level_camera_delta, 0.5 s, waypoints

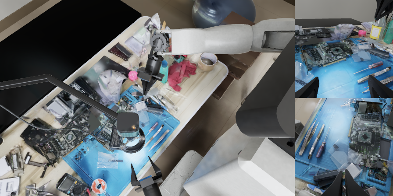R -8 801 407, -27 71 -66, -92 1 39, 4. L -24 856 133, -36 10 93, 92 -8 37, 68. Camera 941, 0 90 43, 100 0 0

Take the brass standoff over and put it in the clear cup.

R440484611547493482497 L433525445483435490501
